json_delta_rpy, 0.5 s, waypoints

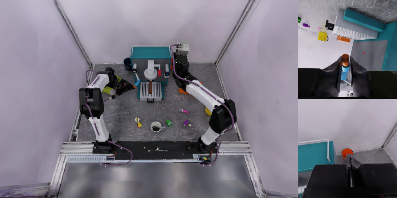R 489 -151 348, 98 -19 2, -19 -98 2, 0. L 392 158 128, 4 -70 -72, 94 26 -20, 15. Camera -171 29 951, 50 1 -87, 0 -100 -1

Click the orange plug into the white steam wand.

{"right": {"position": {"x": 0.1, "y": 0.1, "z": -0.1}}, "left": {"position": {"x": 3.1, "y": -9.0, "z": 12.3}, "rotation": {"roll": -3.3, "pitch": -2.4, "yaw": -0.6}, "grip": 0.00}}
